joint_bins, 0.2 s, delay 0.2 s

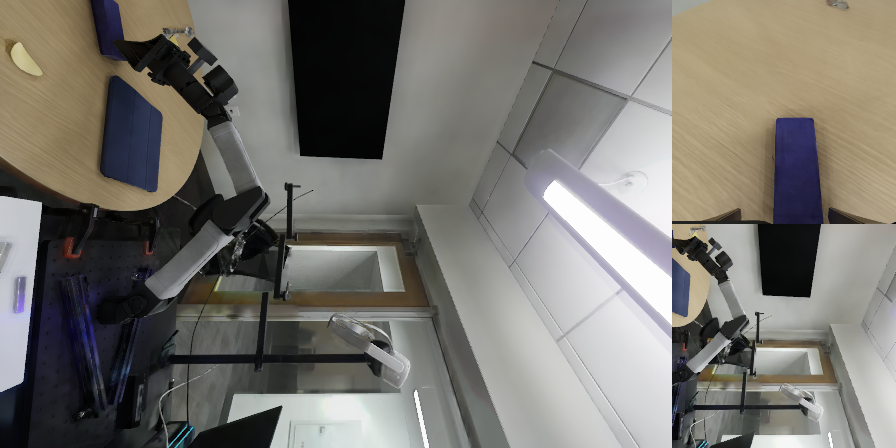R joints -3 137 112 -19 -18 -14, 602 12 63, 70 27 -67, 34 -94 -3, 74. Camera 151 629 532, 7 -100 3, 1 3 100

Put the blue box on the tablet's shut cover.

128 128 128 128 128 128 255
